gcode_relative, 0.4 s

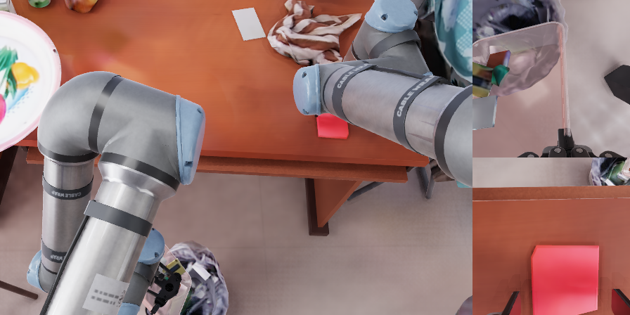R 530 -345 24, 0 0 -100, 4 100 0, 86. L 241 100 -355, -8 14 -99, -83 54 14, 3. Camera -8 3 869, 45 -13 -88, -5 -99 12

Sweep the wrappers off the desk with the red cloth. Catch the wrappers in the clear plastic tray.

T1 G91 G1 X-11.1 Y-18.8 Z75.0 A0.0 B-0.1 C0.0 S87.6
T2 G91 G1 X-8.0 Y-67.2 Z10.6 A21.2 B-1.9 C2.3 S0.0
